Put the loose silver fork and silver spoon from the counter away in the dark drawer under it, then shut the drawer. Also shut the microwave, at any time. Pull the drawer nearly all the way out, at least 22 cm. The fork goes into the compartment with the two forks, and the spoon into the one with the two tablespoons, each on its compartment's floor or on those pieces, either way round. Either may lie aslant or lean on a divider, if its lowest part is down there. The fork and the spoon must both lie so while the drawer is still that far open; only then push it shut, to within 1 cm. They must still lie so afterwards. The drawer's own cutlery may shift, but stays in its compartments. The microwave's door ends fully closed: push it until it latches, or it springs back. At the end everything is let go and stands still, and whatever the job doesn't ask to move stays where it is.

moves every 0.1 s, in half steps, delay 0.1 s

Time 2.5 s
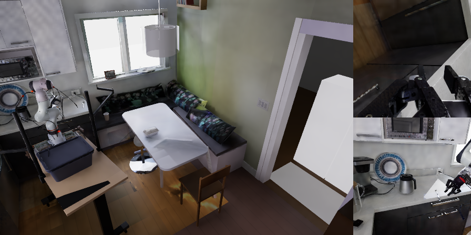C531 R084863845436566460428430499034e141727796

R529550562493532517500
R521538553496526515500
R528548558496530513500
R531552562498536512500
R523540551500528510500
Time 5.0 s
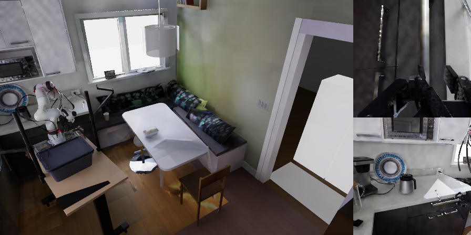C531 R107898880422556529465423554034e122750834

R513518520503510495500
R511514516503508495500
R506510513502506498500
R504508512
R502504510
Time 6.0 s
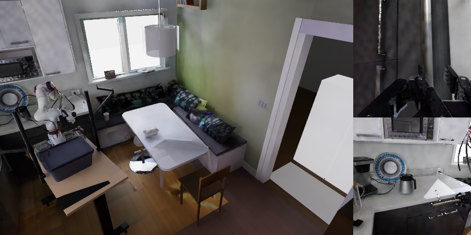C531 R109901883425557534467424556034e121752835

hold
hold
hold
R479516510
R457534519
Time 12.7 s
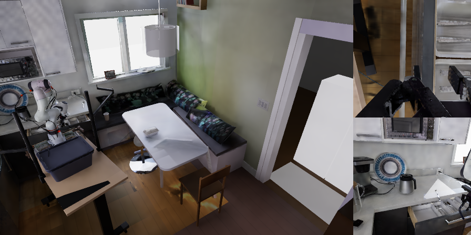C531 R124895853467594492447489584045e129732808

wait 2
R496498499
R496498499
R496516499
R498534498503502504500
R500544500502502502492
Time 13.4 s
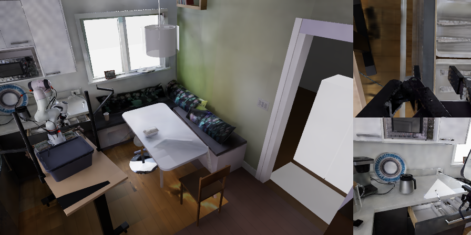C531 R123895853466594492448489585045e128732809

R502552502502498500492
R504546501502496500487
R505538503502496500492
R506526499502498500493
R508516497
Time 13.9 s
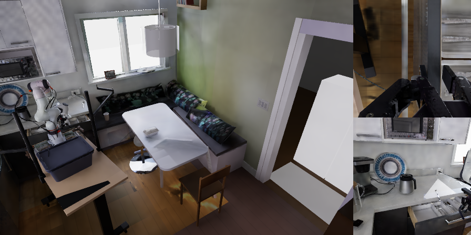C531 R124901852466594492449489585029e122736814

R510510486
R514506477
R519506468
R526506459
R524506460
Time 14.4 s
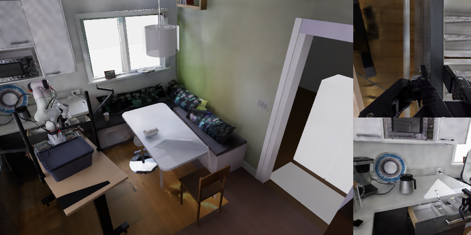C531 R125902851466594493449488585028e121737815

R520504464
R515482471
R511462478
R508438487499498496514
R503418495499502494514
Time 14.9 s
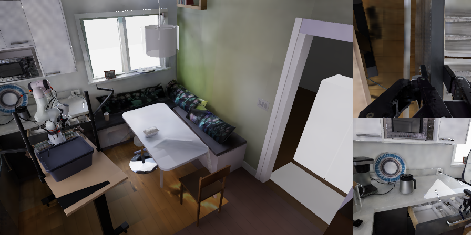C531 R127901849467594491448490584030e124736814

R497428496501504496510
R488446498506504501500
R487468492507504503500
R494484491
R499492492
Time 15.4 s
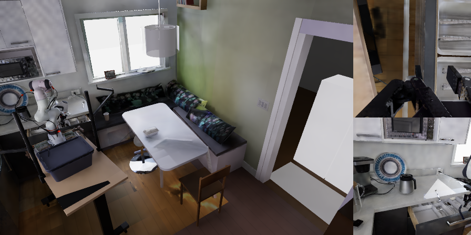C531 R127893849468594490447492585041e134730804

R501494494
R499494496
R498494498
R498494500
hold
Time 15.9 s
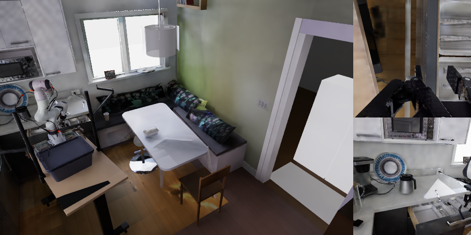C531 R127892848469595491448491585041e136729802

hold
hold
hold
R502502502
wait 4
R507494529502496498500
R511486557503490495500
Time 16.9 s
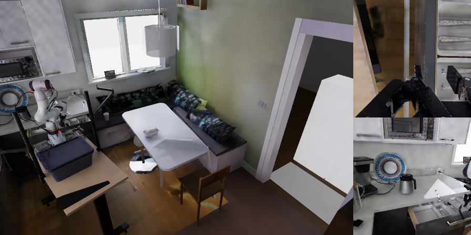C531 R127891849469595491448490585041e137729801

R516478585505486495500
R512482571504490497500
R512482571502490500500
R512484573502488498500
R516482585501486496500
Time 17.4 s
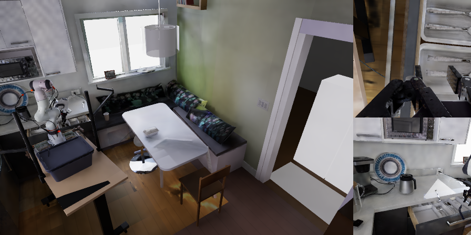C531 R129887861472596494442488580041e137729802

R511490565499488496500
R513490569499488496500
R514490573499486496500
R518486584499484496500
R515492566497488496500
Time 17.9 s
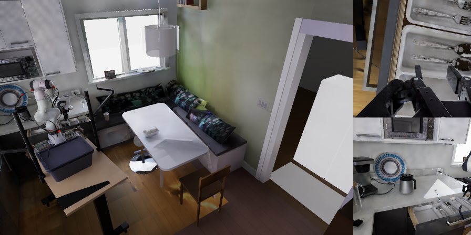C531 R131882874475597496435486575041e136730804

R515492568497486496500
R516492572499484494500
R516488585501480494500
R513494567499484496500
R514496571499480496500
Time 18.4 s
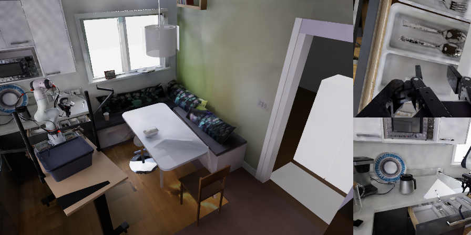C531 R133878888478597497431486571041e133732809

R515498577501476494500
R517498588503470493500
R511502567501476496500
R510506571501472494500
R508510576503468491500
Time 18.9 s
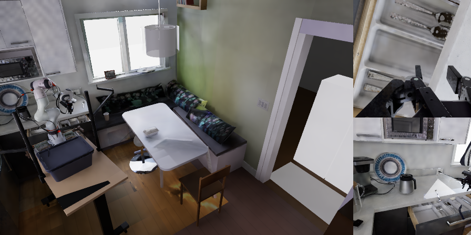C531 R136875902481598499424486563041e129735814

R507508590505464491500
R508510598507460491500
R508512600507460491500
R509514602507460491500
R504516572501468494500
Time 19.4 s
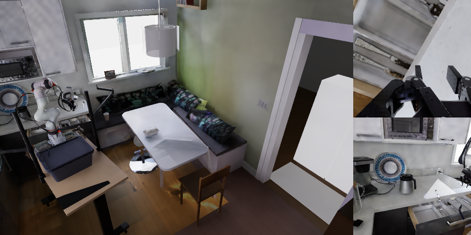C531 R139872918488599504413487548041e126739821

R504516572501468494500
R503516579503466493500
R503514591505462493500
R499516569501470496500
R500518571501468494500
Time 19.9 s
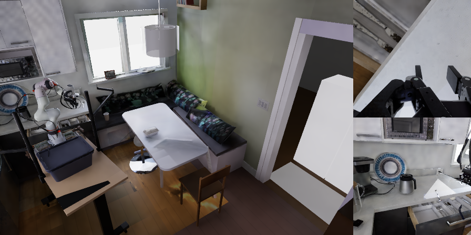C531 R142871933492599508406490533041e124745829

R501518579503466493500
R501516591505462491500
R497518569501470496500
R498520573501468494500
R499520579503466493500
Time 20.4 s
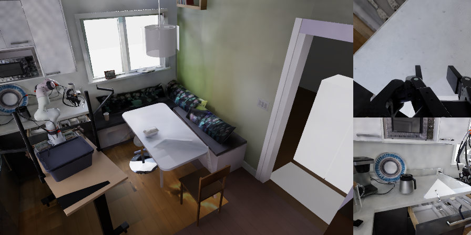C531 R145869946496599513402494519041e124751835

R499518591505462493500
R495522570501468496500
R498524571501468496500
R497524580503464493500
R498522585505464493500
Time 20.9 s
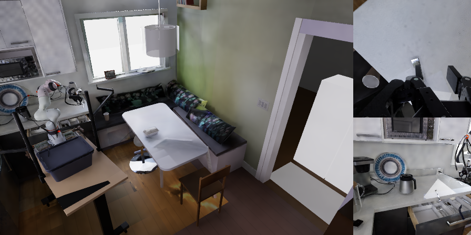C531 R147868960499598518400498504041e125757841

R493524570501468496500
R492526562501472496500
R491526556499472496500
R490526550499474496500
R487526545498476498500
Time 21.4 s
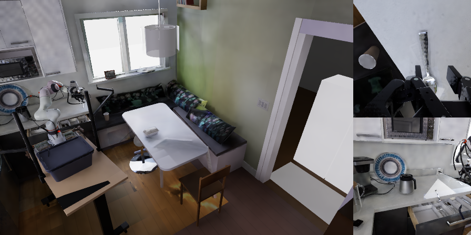C531 R149867972501597523400503491041e127764846

R488528536498478498500
R487528531498480500500
R486528525496482501500
R486528523496482501500
R483528521496482501500
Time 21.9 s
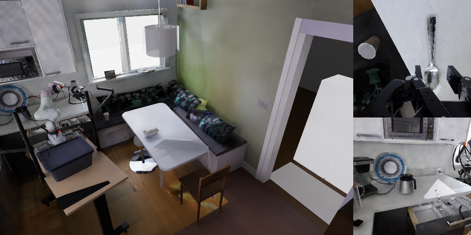C531 R150866978502597526401506485041e129769849

R483528521496482501500
R482530513496484501500
R483530507494486501500
R482530503494488503500
R482530499494488503500
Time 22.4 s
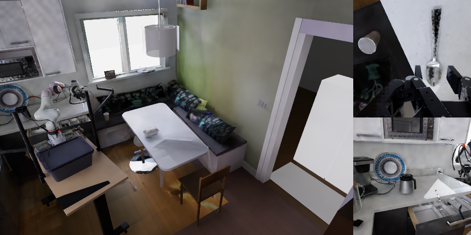C531 R151866981502596527402507482041e130771851

R482528499494488503500
R479528497494488503500
R484526499494492503500
R488518502496494503500
R494508503
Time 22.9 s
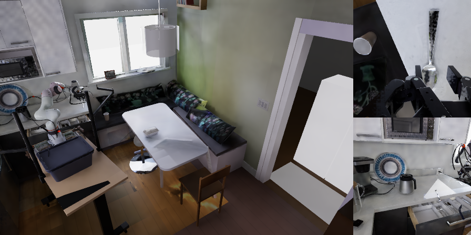C531 R149869981501597525403506477041e130773852

hold
hold
R498496498
R498498498
R497500496
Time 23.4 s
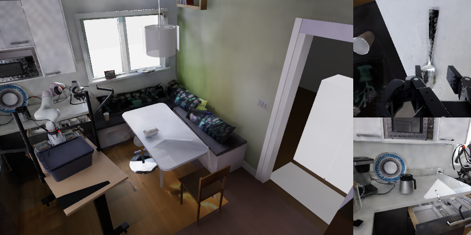C531 R149870982500597524403506476041e131774852

hold
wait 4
R496528503
R494558511
R496556511
R500570522502498498500
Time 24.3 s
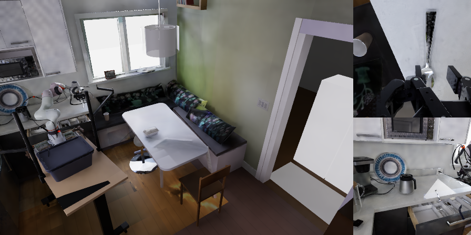C531 R147873981499597523403504476041e131776853

R501578532
R502558534506498497500
R504548534506500497493
R506536534506500499493
R505522530508500499492
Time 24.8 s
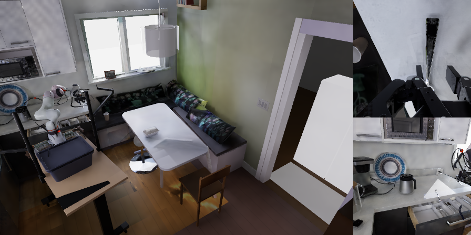C531 R147885982499598521403505474036e131783856

R505514528506502499500
R504508524506502499500
R504504522
R503502518
R503502516
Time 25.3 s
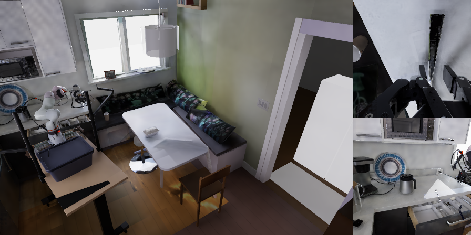C531 R147887983499598522404505474031e132786857

R503502516
R502502514
R502504510504502499469
R501502506502502500469
R500502502502502500472
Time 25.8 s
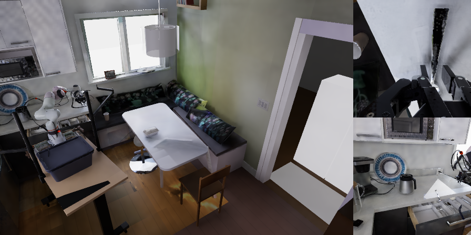C531 R147887985499597524404506474022e132788857

R500498500500502500482
R500498500500502500491
R500498498500500500491
R500498498500500500491
hold
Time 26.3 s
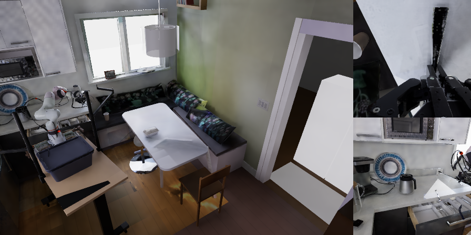C531 R147888986500597525403506475008e132787857

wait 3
R500480498
R500462498
R497430484
R493400471
R494416466
R497444460493500497491
R501474459491500497491
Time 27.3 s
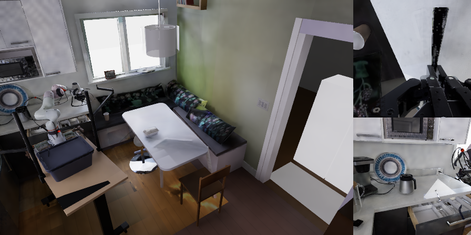C531 R146876987498596528403506476008e132782856

R506494463491500495491
R507502468491500495491
R508498472491498495491
R504494477493500497491
R504490485
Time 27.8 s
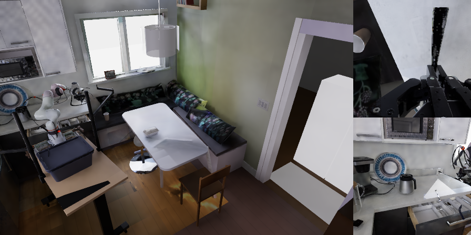C531 R146876984499597525403506475008e131779854

R501490492
R499496496
hold
R500504502
R501504504
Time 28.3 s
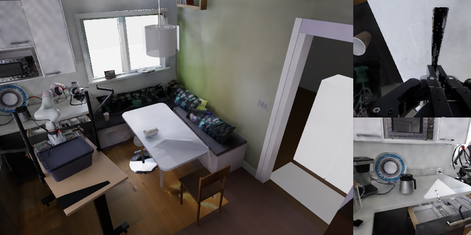C531 R146874982500597524403506475008e130776853

R501502504
R501502506
R501502506
R501502506
R501502506
R501502506
R494498477500498500491
R489496447498496498491
R484492417496494499491
R483488422496492499491
R483482410496490499491
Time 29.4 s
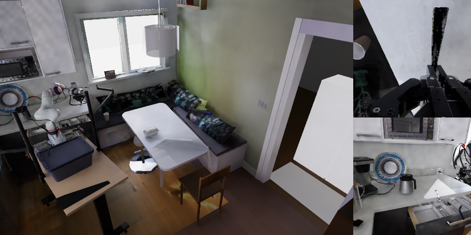C531 R145875977500598522403506475008e129773851

R483480399496490499492
R486480389494488499491
R486482405496490501491
R486482403496488501491
R485482399496488501491
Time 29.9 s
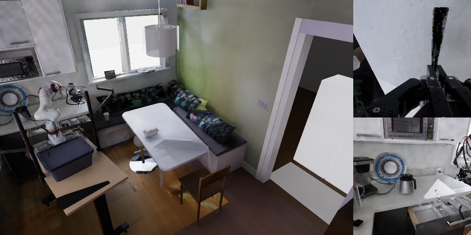C531 R142874963501598518404505473008e126761844

R484482389496486499491
R487484409498488500491
R485484407498488500491
R486484403498488500491
R485484395498488500491
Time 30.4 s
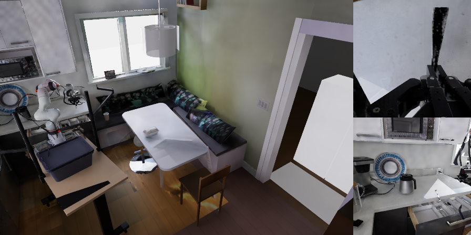C531 R139873948500599514405505469008e125752836

R486484413500488500491
R485486411498488500491
R485486407498488500491
R483488399498488500491
R487488419500490500491
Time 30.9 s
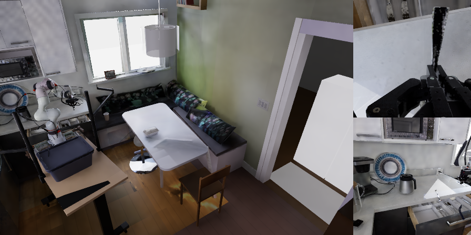C531 R137873932501600510407504465008e126744828

R484488415498490500491
R485490411498490500491
R484492403498490500491
R485490423500494502491
R483490420500494502491
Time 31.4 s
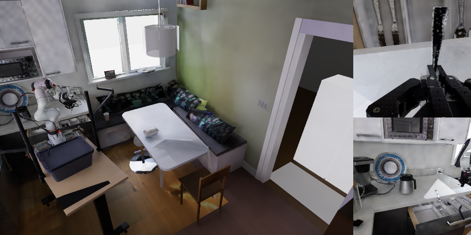C531 R134874917502600505409503459008e127738820

R482492416498494502491
R481496408498494500491
R484494426
R481494424500494502491
R483494420500494502491
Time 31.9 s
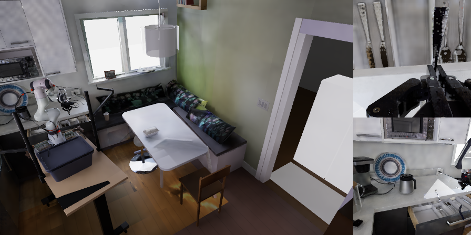C531 R132876902502600501410503456008e130734813

R481496412498494502491
R484492430
R482492426501494504491
R481494424501494504491
R479496412500494502491
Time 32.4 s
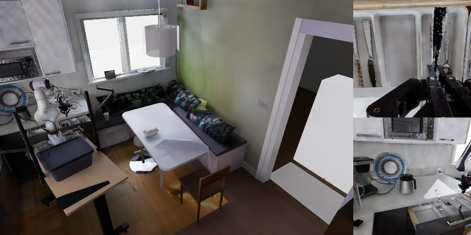C531 R129878887503600497412501452008e133731807

R480494430501496504491
R481506432501496504491
R483518434501496504491
R485528434501494504491
R483548460498496500491
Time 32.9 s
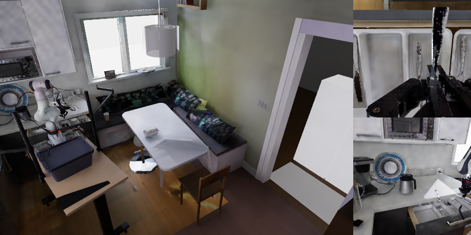C531 R127881873504600493414500449008e136729802

R478564491493498497491
R480556513
R481570534497496496491
R482582548497496496491
R485570545
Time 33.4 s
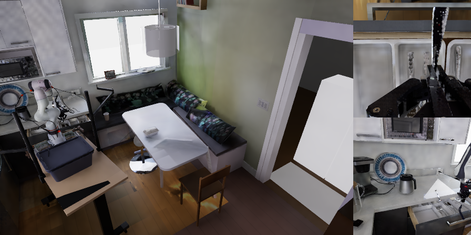C531 R124890868505599489414499450008e130732808

R481574556
R476574565
R468576576509496505491
R463580583513496508491
R472562565511496508491
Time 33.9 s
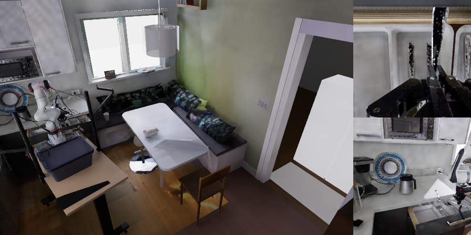C531 R120901876506599489414500450008e120740820

R477570559521496515491
R477576557532496521491
R485560543527496518491
R495568531529498517491
R498572527534498519491
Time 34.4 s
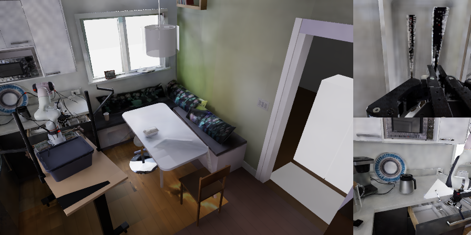C531 R115913884497600503414499449008e124750834

R495570521532498519491
R502568512525500516491e628602588
R502556510516498510491
R498542511511498506491
R490522514509496503514
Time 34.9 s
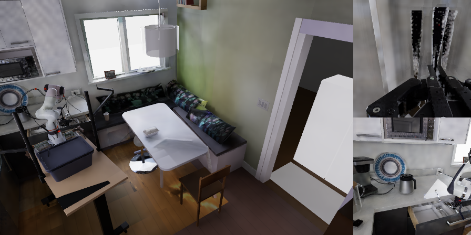C531 R116924885488598517414498449008e142763848

R487508518506496501510
R491500518506496501510
R497498517
R500498512
R500500512
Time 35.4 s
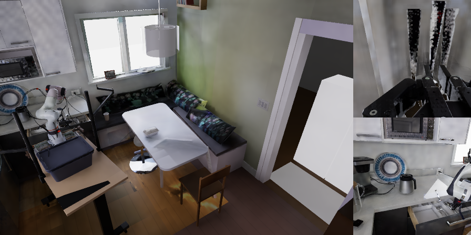C531 R114926885487597519414498449018e144767850

R502502510
R501502506
R503504504
hold
R502476498
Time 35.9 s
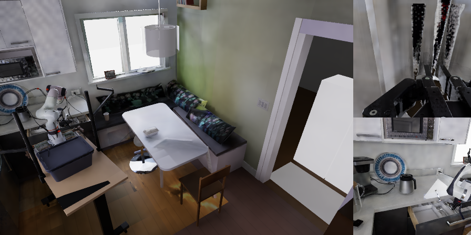C531 R114926887486597520415499447018e145767850

R501450496
R505406491493502495500
R512368484489500492500
R512338476482500489500
R508360476486498490500
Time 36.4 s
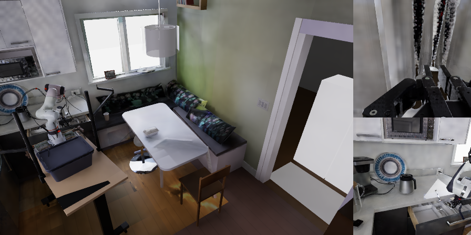C531 R115919888488598518415499448018e142760845

R506356473486500488500
R503392467489502492500
R505426467489506496500
R501452471494508499500
R504472473494508501500
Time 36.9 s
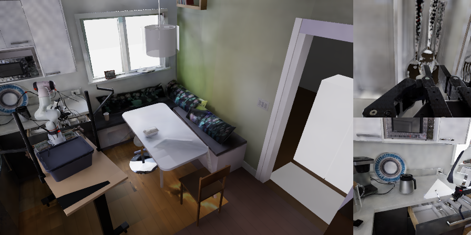C531 R115902888493599512417501445018e128742827

R508484476494508499500
R505486479494508501500
R501484482496506501500
R498482486
R498484490
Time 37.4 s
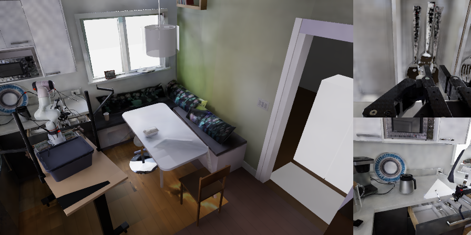C531 R116900885493599510415500447018e128741824

R499488494
R500494498
hold
R500504502
R500506502
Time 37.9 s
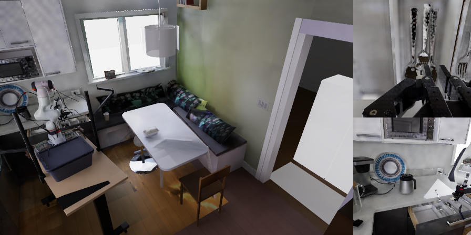C531 R116897884493599510415499448018e128738821

R500506502
R500506502
R500506502
R500506502
R500506502
R500506502
R490458504500506500500
R482412503502512502500
R452376502505520503500
R422352497507524505500
R404376483507526507511
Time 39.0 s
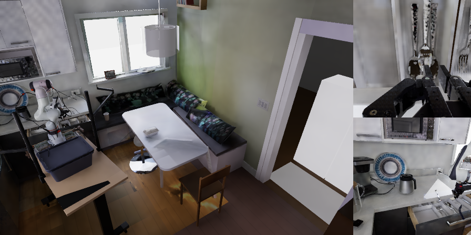C531 R114889887495599512412501452018e127735815

R401410476505526507511
R407442475503526508508
R436468482501520504500
R438476490502518502508
R431476497502518502508
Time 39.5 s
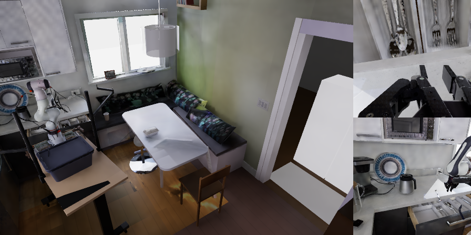C531 R096876884494599516406500465029e130730802

R421474501503520504507
R430476504503516504500
R436480503502514502507
R444484503502514500507
R448486505500512500506
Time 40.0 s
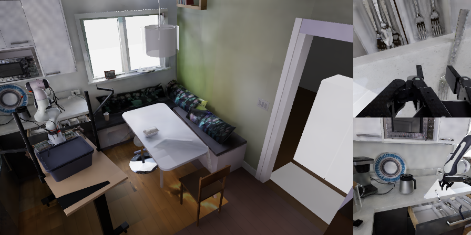C531 R084873884494598519403500474041e128730801

R452488506500510500500
R459492507500510500500
R464496506500508500500
R468498505500506500500
R472498505
